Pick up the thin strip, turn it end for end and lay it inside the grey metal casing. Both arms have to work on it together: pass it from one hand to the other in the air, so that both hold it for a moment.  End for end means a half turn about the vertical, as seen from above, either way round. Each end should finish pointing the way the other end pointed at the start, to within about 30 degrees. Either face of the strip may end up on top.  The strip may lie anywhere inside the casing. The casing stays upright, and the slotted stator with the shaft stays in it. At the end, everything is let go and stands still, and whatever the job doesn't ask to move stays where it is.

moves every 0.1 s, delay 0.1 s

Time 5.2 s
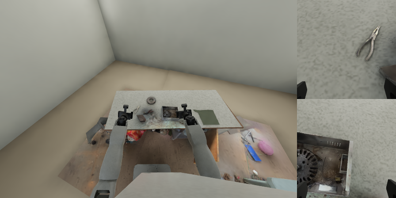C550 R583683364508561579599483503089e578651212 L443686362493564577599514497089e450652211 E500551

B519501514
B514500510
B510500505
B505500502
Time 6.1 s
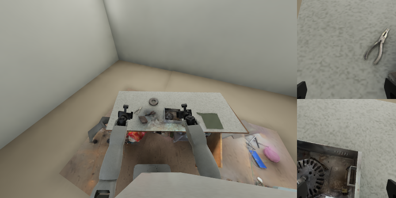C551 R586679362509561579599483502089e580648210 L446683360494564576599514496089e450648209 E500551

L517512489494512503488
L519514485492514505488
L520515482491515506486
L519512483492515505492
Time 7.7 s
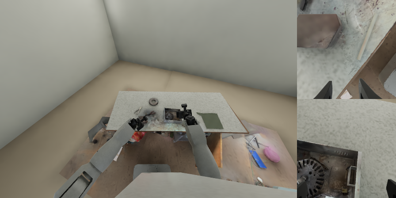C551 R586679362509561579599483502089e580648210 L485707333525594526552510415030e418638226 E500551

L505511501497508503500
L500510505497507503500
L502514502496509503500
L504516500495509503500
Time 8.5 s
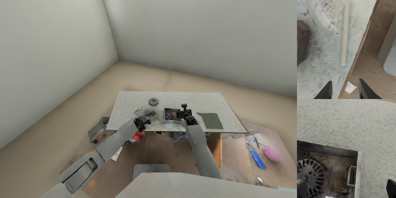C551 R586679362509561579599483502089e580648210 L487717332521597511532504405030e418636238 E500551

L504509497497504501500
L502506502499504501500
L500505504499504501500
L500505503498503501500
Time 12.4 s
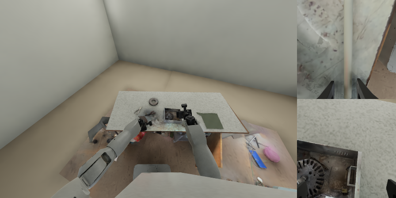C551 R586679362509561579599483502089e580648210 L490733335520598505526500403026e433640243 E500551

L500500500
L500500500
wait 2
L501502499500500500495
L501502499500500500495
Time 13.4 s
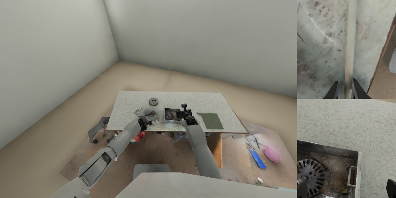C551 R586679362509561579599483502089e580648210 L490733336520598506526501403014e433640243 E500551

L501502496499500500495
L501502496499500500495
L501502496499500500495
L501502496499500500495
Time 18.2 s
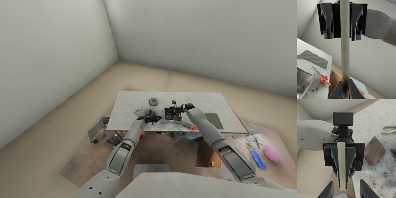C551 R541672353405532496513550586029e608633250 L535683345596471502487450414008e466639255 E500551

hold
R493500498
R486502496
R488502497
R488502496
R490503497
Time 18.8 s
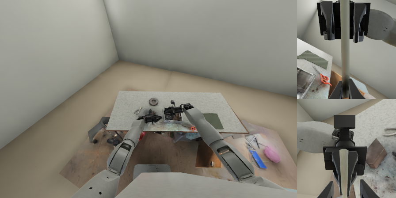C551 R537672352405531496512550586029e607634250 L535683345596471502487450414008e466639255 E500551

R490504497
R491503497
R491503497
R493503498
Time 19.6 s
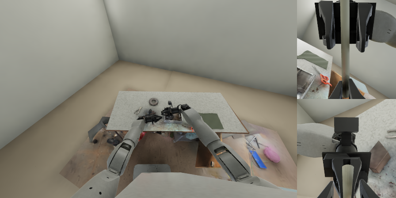C551 R531673351405531495512550586015e604635250 L535683345596471502487451414008e466639255 E500551

R500501499500500499485
R501501498500500499493
R501501499500500500493
R501502499500500500493
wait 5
L500500501500500500523
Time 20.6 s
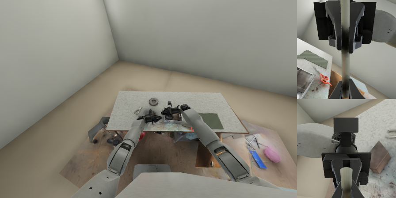C551 R531674352405531496513550586008e604635250 L535683345596472501487451414008e466639255 E500551

L499500501500500500523
L499500499501500500514
R500498501
R500498502
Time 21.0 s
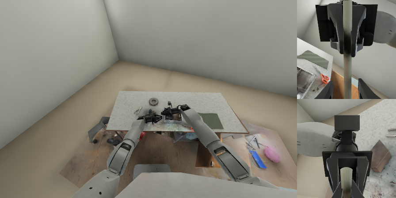C551 R531674351405531495513550585008e604635250 L535683346596472502487451414029e466639255 E500551

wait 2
R506499502502499496493 L497500500
R513499503503499492493 L494501500
R521501509506498487493 L491502499
R531503516508498484493 L488503499
R532505521509498483493 L485502500
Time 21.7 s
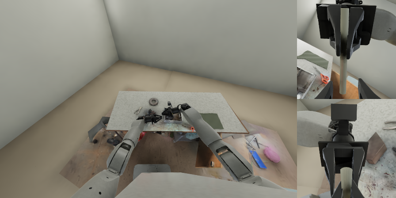C551 R537677353411546495517543589008e608632251 L533683346596471501487451414029e464639255 E500551

R529505521509498483493 L484501500e485500501
R525507520508498483493 L485501499e484500501
R525509519508498484493 L484501500
R525510520508498484493 L484498502
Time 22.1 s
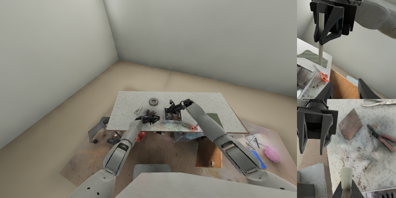C551 R548680360425566499522526594008e614627257 L527684345596472502487451414029e460639255 E500551

R525510521508498483493 L486496501
R524511521508498483493 L488495499
R525511521508498483493 L488496498
R524512521508498483493 L487497497e483501496
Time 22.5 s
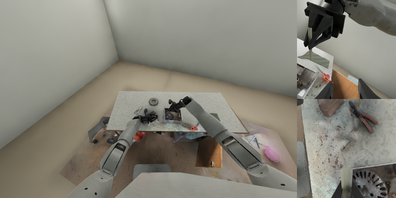C551 R556686368443582505523510597008e615623262 L523681346596472502487452413029e456639254 E500551

R523513520508498484493 L487496498e482500496
R522514520508498484493 L485496499
R522514520508498484493 L485494501
R513507512505499491493 L493497499
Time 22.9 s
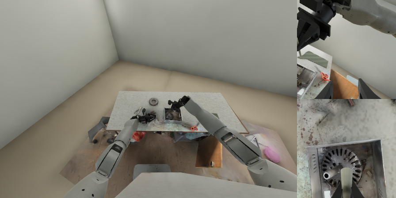C551 R565693375464592514520493598008e616621265 L518678346596471501487452413029e451640252 E500551

R509506511504499492493 L494499498
R511511511505499490493 L494498498
R512511512505499490493 L493497499
R507506507503500494493 L495499500e488498501
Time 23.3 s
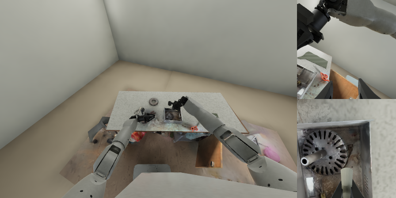C551 R571697379476595520517484597008e615620267 L516677346596471501487452413029e448640251 E500551

R503505505502500495493 L495500500e487497502
R503506505502499495493 L494501499
R502506505502499495493 L493498502
R503506505502500496493 L495497502
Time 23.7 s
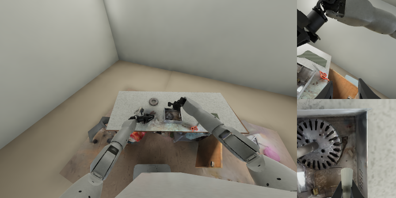C551 R572700380482596522515480597008e614620268 L514677345596472502487451414029e445640250 E500551

R503504505502500497493 L497498500
R502505503502500496493 L497499500
R501506503502499496493 L496499501
R499505502502499497493 L497499500e491497503
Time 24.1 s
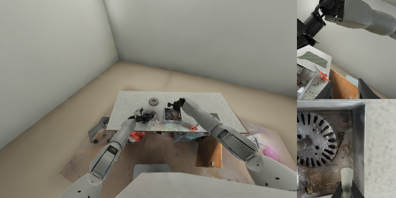C551 R574702381487596525513477596008e613620269 L513677345596472502487451414029e444639250 E500551

R499502502 L498500500e492497503
L497501500
L497498503
L499499502
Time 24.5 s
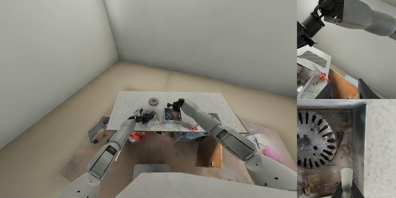C551 R573703382488596526513476596008e613620269 L512677345596471502487451414029e442639250 E500551

hold
hold
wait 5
R509509503
R517517506500499500493
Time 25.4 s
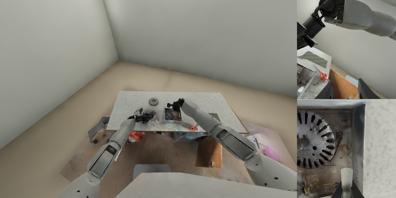C551 R574704382488596526512475596008e612620269 L512676345596471502487451414029e442639251 E500551

R518527505
R514532503499498500493
R508533502
R502521501
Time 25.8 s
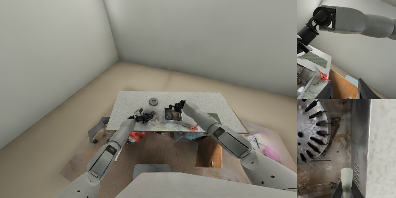C551 R582716384488596525510476596008e608621272 L512676345596471502487451414029e442639251 E500551

R499516501
R498516502500498500493
R501518501
R498516500
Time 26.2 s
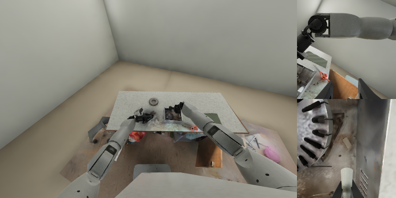C551 R583723385488596525509476597008e602621274 L512676345596471502487451414029e442639251 E500551

R497511500
R498507500
R499506501501499501493
R500507500
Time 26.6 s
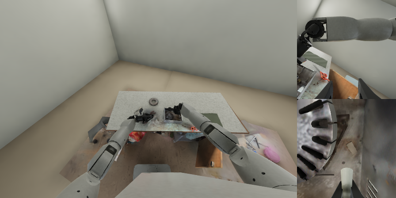C551 R582726385488596525509476597008e598621276 L512676345596471502487451414029e442639251 E500551

R500508499
R499506499
R498504500
R499504501
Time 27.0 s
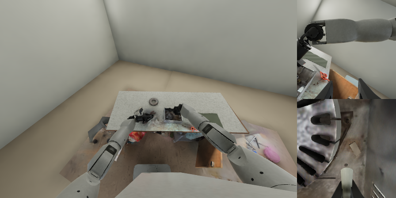C551 R582729384487596525509476597008e596621277 L512676345596471502487451414029e442639251 E500551

R500503501
hold
hold
hold
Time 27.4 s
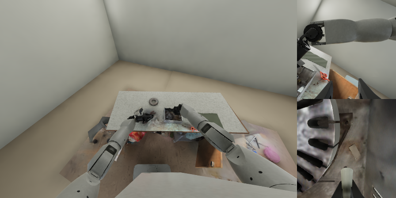C551 R582730385487596525509476597008e594621278 L512676345596471502487451414029e442639251 E500551

hold
R500500499500499500514
R500500499500500500511
R500500499499500500508
hold
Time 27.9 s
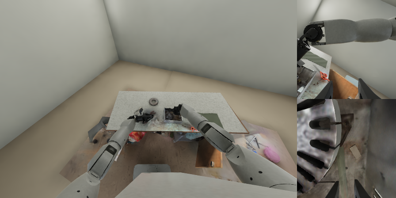C551 R582730385487596525508476597017e594621278 L512676345596471502487451414029e442639251 E500551

hold
hold
R500488501
R500478501
R499463501
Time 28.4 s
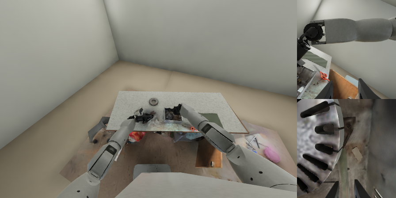C551 R578726385486596524507477597017e598621276 L512676345596471502487451414029e442639251 E500551

R508455500
R511451500
R508452499
R506459498
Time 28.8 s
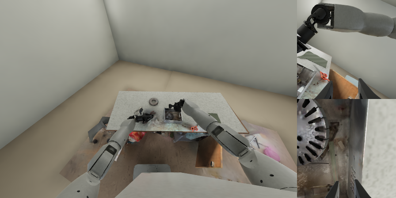C551 R580707385487596524508476597017e610619272 L512676345596471502487451414029e442639251 E500551

R503463499
R503474499
R502482500
R501491500
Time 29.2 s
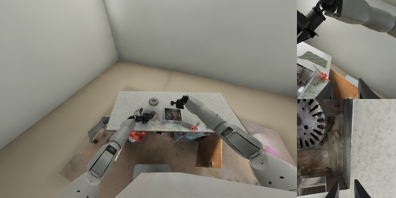C551 R582696385488596525508476597017e617616270 L512676345596471502487451414029e442639251 E500551

R500497499
hold
hold
hold
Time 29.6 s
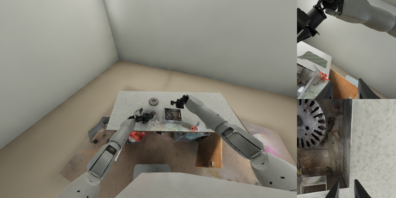C551 R581695385487596525507476597017e618616270 L512676345596471502487451414029e442639251 E500551

hold
hold
hold
hold
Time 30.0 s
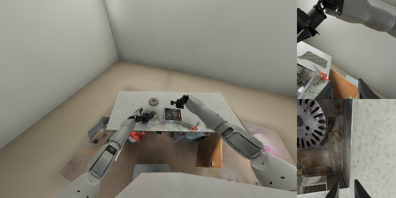C551 R581695385487596525508476597017e618616270 L512676345596471502487451414029e442639251 E500551

hold
hold
hold
hold
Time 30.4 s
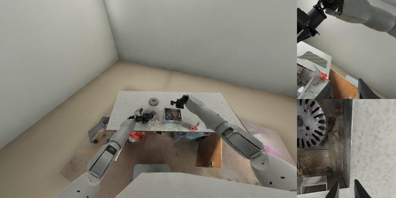C551 R581695385487596525508476597017e618616270 L512676345596471502487451414029e442639251 E500551

hold
hold
hold
hold
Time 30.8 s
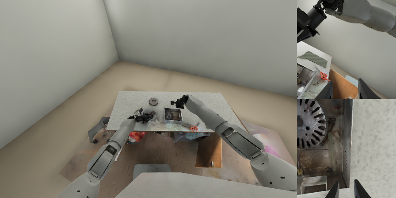C551 R581695385487596525508476597017e618616270 L512676345596471502487451414029e442639251 E500551

done
